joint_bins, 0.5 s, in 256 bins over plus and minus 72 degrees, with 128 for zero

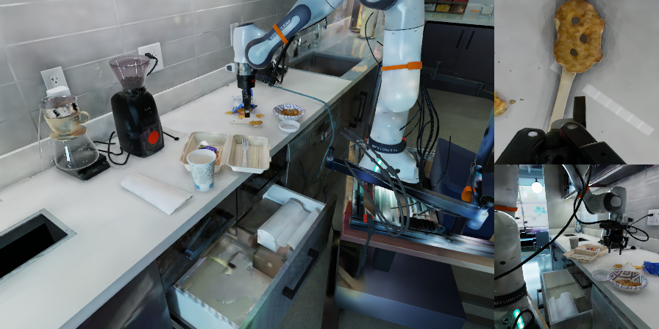R joints -2 10 0 -123 0 132 -23, 552 -24 78, -3 1 -100, -34 94 2, 56. Camera 173 1139 630, 26 -79 -56, -95 -31 0

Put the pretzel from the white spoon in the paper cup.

125 133 126 124 129 137 122 169
